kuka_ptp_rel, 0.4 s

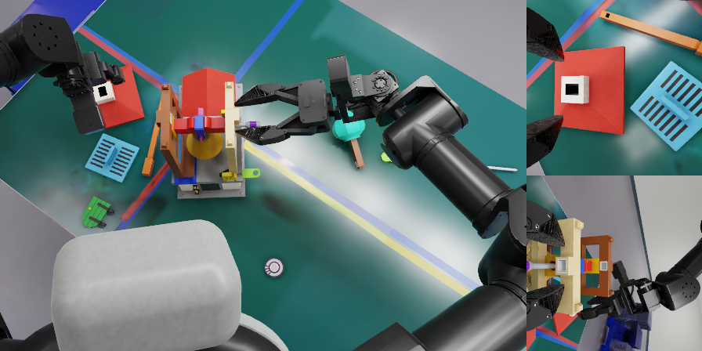R joints -67 -53 86 -87 -62 -11 58, 445 -45 254, -10 96 -26, 99 10 0, 49. L joints 71 149 33 -73 -11 -19 -35, 574 286 83, 25 9 -96, -35 94 0, 69. Camera 78 -111 1114, 29 2 -96, 6 -100 0

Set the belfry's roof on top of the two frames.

R: GRIP(49.6)
L: PTP_REL {A1 3.16, A2 1.38, A3 -0.01, A4 3.45, A5 -0.26, A6 -0.05, A7 1.68}
L: GRIP(68.9)
